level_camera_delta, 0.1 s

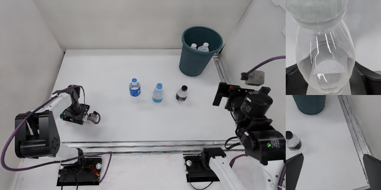R 349 518 319, 25 31 92, 97 -12 -22, 93. L -382 811 355, -15 99 3, -18 0 -98, 55. Camera 854, 0 86 52, 100 -1 0

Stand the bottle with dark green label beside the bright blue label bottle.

R500500500500500500500 L520465525519489489459
